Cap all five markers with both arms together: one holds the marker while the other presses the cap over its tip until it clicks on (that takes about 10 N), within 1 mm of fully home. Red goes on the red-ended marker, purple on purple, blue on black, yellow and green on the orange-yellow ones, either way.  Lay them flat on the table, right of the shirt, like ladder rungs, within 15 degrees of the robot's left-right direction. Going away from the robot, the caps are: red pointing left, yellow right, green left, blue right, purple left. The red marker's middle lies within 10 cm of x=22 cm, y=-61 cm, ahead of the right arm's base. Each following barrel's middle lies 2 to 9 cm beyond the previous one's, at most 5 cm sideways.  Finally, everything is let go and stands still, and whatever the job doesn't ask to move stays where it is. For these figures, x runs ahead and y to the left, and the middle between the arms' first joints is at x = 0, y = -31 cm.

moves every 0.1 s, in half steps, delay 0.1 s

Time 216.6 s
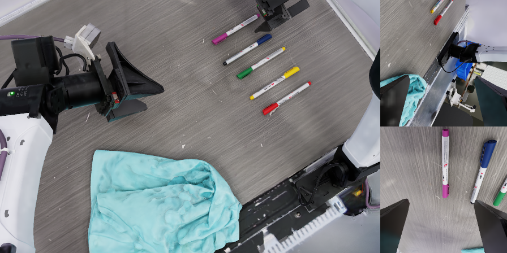C578 R530667353490598518555521419087 L477648297582547532545412516087

R496474518510500499500
R496474518510500499500
R494474517510500499500
R495478516509500501500
R497486508
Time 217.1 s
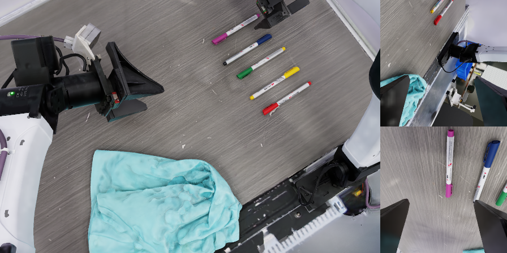C578 R530665354490597520555523420087 L477648297582547532545412516087

R500494504
hold
hold
hold
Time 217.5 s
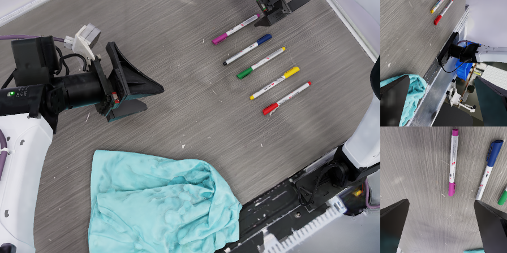C578 R530664355490597522555524420087 L477648297582547532545412516087

hold
hold
hold
hold
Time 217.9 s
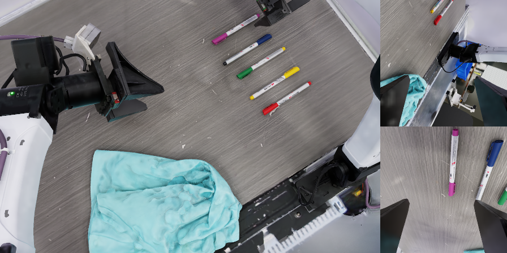C578 R530664355490597522555524420087 L477648297582547532545412516087

hold
hold
hold
hold
